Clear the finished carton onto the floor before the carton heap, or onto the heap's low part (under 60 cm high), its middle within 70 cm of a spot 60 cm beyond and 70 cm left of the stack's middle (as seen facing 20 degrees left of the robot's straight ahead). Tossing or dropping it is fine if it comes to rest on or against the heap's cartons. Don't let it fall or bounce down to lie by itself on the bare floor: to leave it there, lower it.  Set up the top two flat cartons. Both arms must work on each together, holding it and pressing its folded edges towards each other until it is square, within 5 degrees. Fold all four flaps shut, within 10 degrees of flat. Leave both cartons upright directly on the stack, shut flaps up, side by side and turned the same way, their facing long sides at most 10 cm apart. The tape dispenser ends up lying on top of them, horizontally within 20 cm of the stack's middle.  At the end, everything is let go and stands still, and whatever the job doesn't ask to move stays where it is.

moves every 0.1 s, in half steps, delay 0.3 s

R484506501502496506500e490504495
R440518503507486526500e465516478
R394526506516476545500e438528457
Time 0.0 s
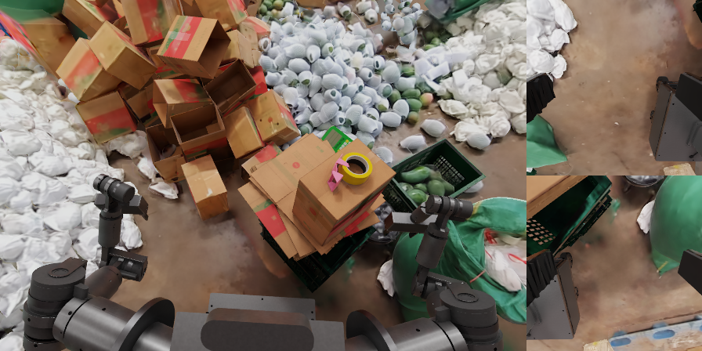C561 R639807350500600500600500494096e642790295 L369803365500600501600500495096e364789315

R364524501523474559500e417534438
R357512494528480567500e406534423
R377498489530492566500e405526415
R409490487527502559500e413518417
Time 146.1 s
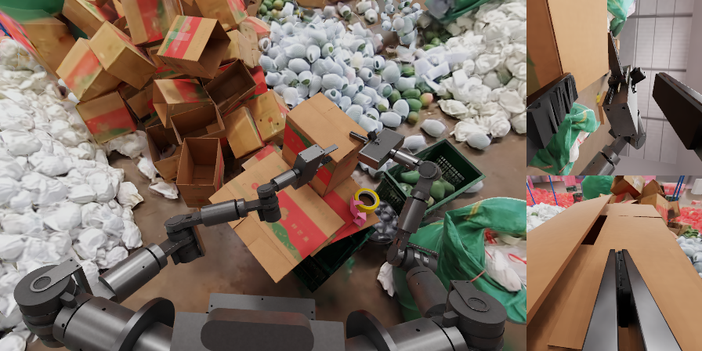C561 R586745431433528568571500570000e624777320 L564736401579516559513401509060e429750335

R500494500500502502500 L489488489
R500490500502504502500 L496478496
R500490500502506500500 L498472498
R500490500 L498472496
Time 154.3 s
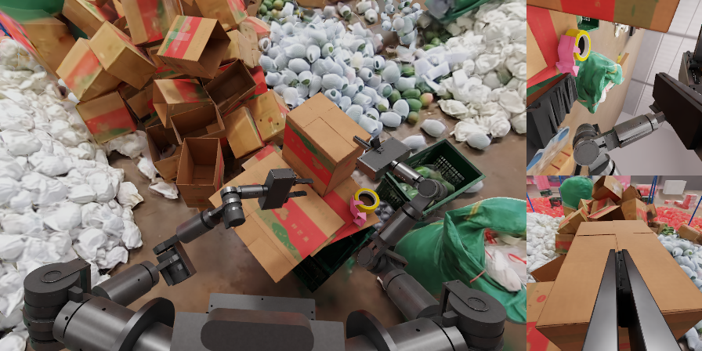C561 R585732416446527580583500556000e597775316 L541760375592533522526408529060e414778319

L428564462497508488500e461552414
L422560464501506486500e459548408
L418558466501504486500e459542408
L412554469503500486500e459536406
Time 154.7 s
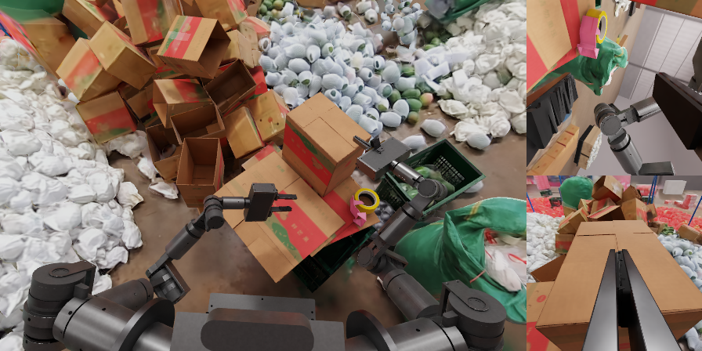C561 R585732416446527580583500556000e597775316 L526774366596524512520407529060e406790301

L408550469507496486500e459528404
L406548471507494488500e459522408
L406546471510494491500e461516412
L404542473510492491500e461510416
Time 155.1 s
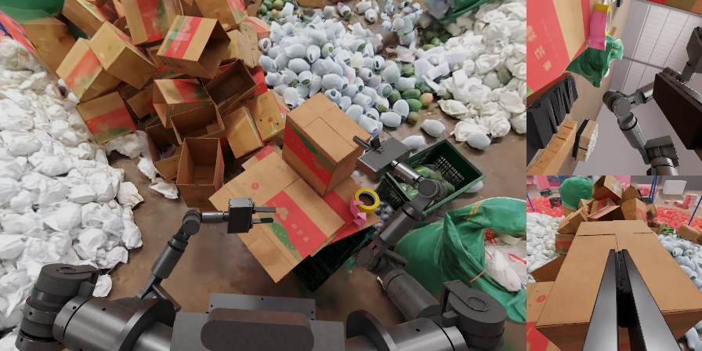C561 R585732416446527580583500556000e597775316 L507785359598512512509403525060e397798281

L407536475512490493500e461504418
L410532475512488495500e466500422
L414530475512488497500e468496426
L419526476512490499500e470494436
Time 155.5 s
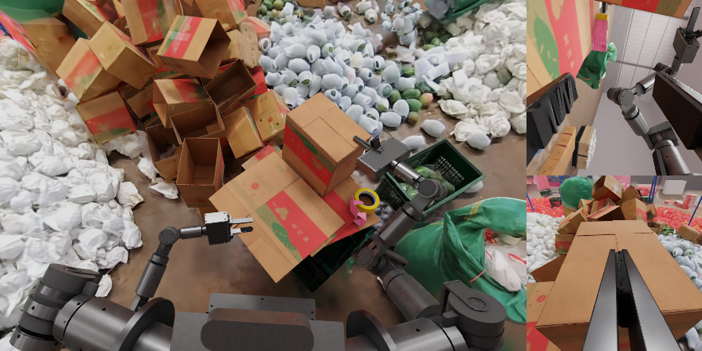C561 R585732416446527580583500556000e597775316 L484794352598503520501401515060e388801261

L427520478510490499500e473492443
L435518482510490501500e477492449
L445514483510492501500e482492459
L457510486506494502500e484492467
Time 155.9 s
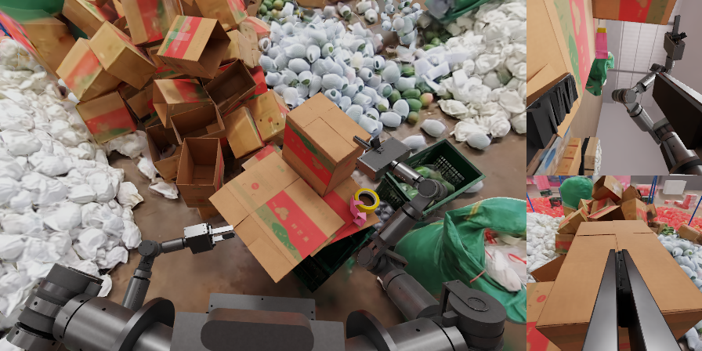C561 R585732416446527580583500556000e597775316 L468798348596500527499400506060e383800248

L469508490504496502500e489494477
L484504493e493496486
L494502498e498498494
hold
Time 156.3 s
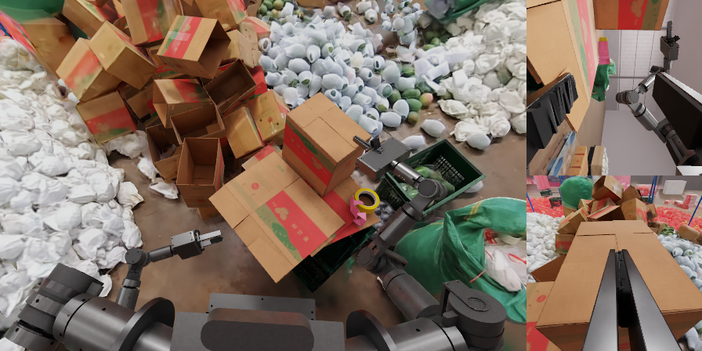C561 R585732416446527580583500556000e597775316 L459801345595500532500400500060e379799241

hold
hold
hold
L506506500e504500498
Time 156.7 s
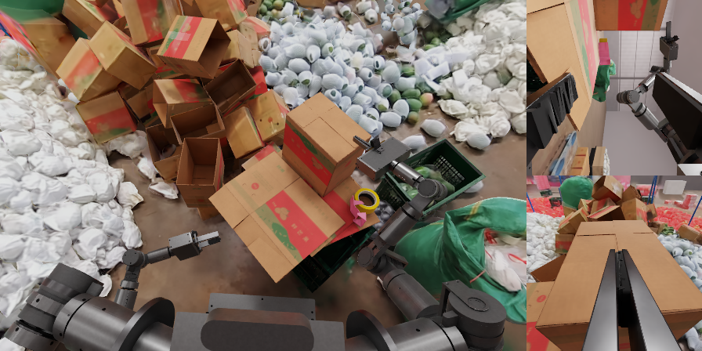C561 R585732416446527580583500556000e597775316 L458801345595500532500400500060e379798240

L522522499502500498500e508500502
L540544498502500496500e512502507
L554562493500502494500e515502513
L565576488e519504517
L571586484e521502517
L573590476e521502519
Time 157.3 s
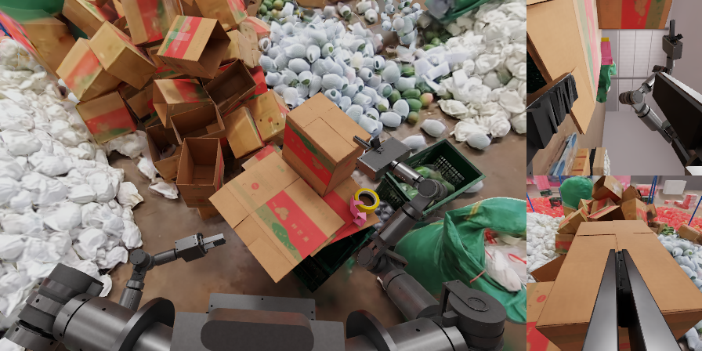C561 R585732416446527580583500556000e597775316 L466810344595497532497400499060e381799242

L568592470e521502519
L560588469498498502500e521502517
L550576469498498504500e517500513
L539556472498500504500e513500511
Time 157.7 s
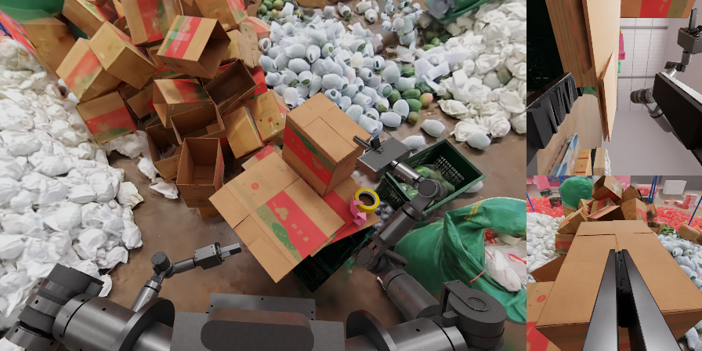C561 R585732416446527580583500556000e597775316 L481831339595496532497400499060e386799245

L523532483e508500506
L508512494e504500502
hold
hold
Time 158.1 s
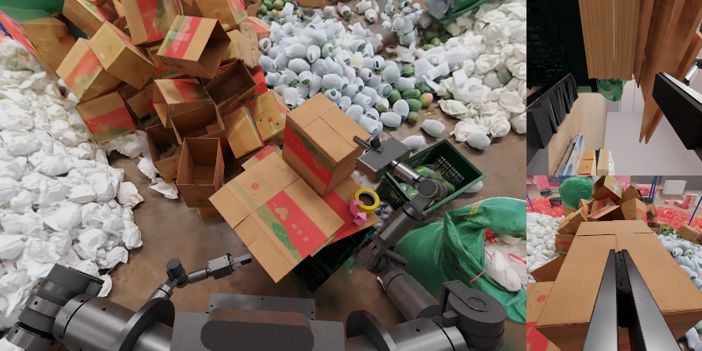C561 R585732416446527580583500556000e597775316 L490843333595499533499400500060e388799248

hold
hold
L531476524500500500480
L561452549500500500480
L538424534502500500494
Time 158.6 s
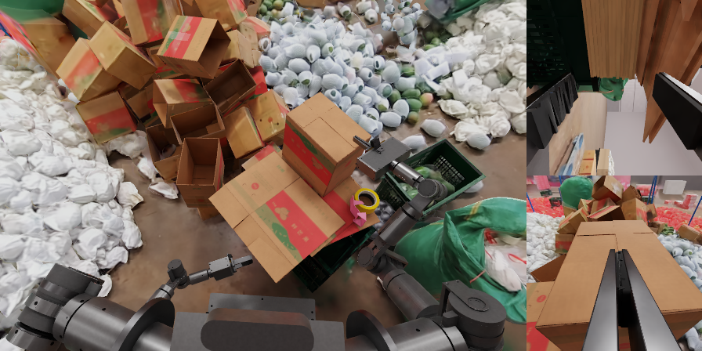C561 R585732416446527580583500556000e597775316 L490844333595499533499400500060e390799249

L509404514
L495446510e466504500
L485488515e469506520
L481498519
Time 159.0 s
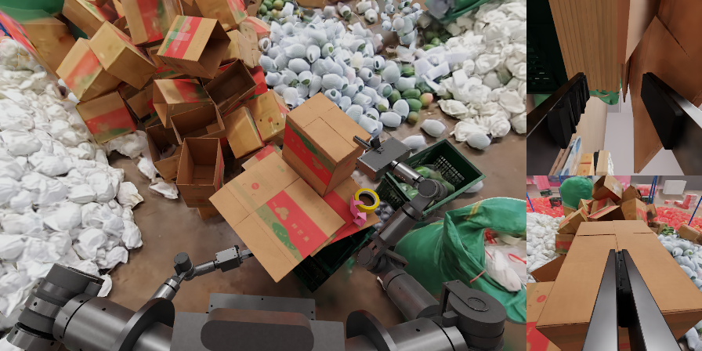C561 R585732416446527580583500556000e597775316 L497828341594499533500400499041e391800251

L483498521
L483498521
L483496521
L483496521
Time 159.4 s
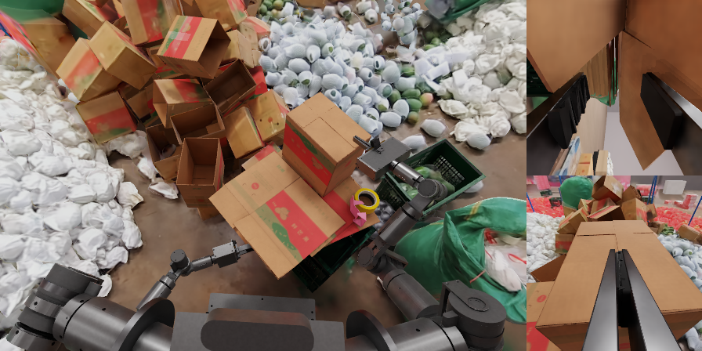C561 R585732416446527580583500556000e597775316 L494826345595499533500400499041e386800252

L485498519
L487500517
L489502515
L489500513
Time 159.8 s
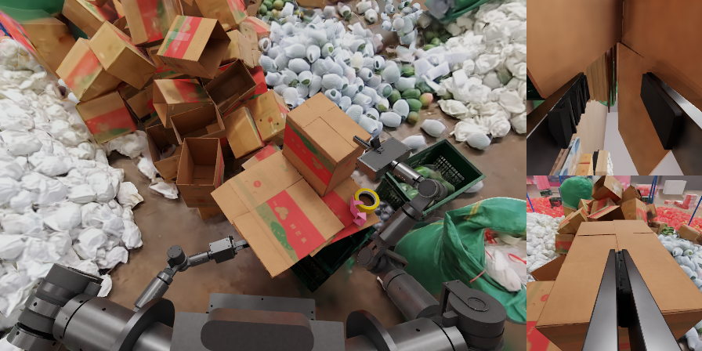C561 R585732416446527580583500556000e597775316 L491825349595499533500400499040e384801255

L489500513
L491500513
L493500510
L492500508
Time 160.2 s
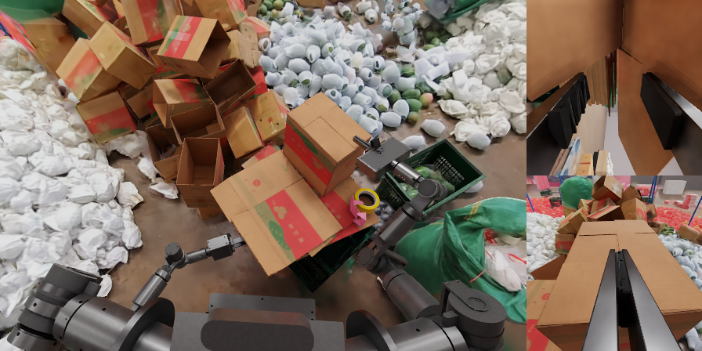C561 R585732416446527580583500556000e597775316 L488825352595499532500400499040e383801258

L492500508
L494500508
L494500506
L494500506
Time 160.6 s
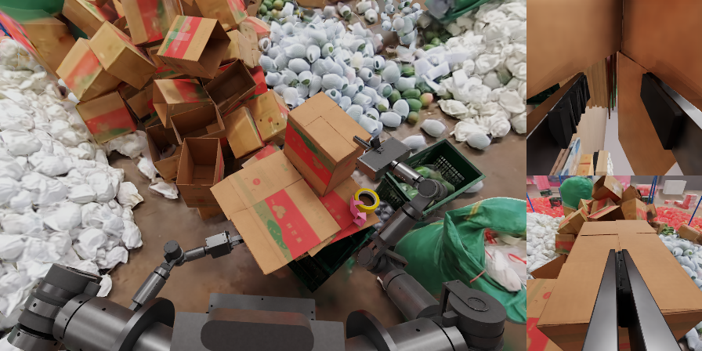C561 R585732416446527580583500556000e597775316 L487825354595499533500400499040e382801259

L494500504
L496500504
L496502504
L496500504
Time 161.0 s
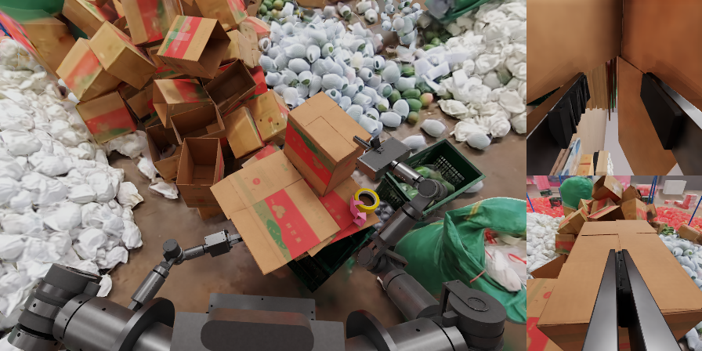C561 R585732416446527580583500556000e597775316 L486825355595499533500400499040e381802260

L496500504
L496500504
L496500504
L498500504
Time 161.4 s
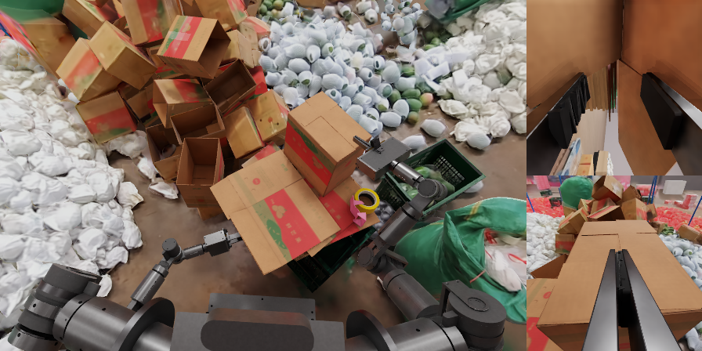C561 R585732416446527580583500556000e597775316 L485825356595499533500400499040e381802261

L498500504
L496500504
L496500504
L496500504
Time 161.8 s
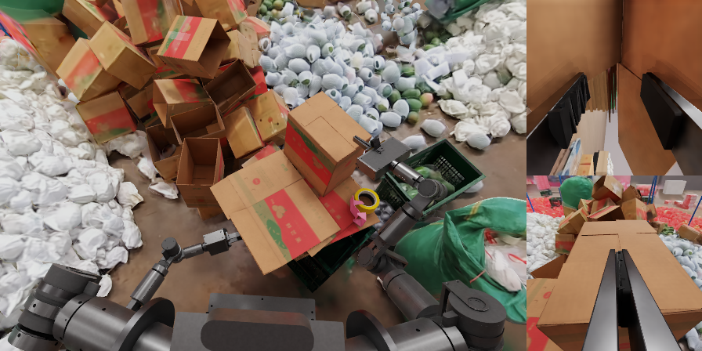C561 R585732416446527580583500556000e597775316 L484825357595499533500400499040e381802262

L496500502
hold
hold
hold
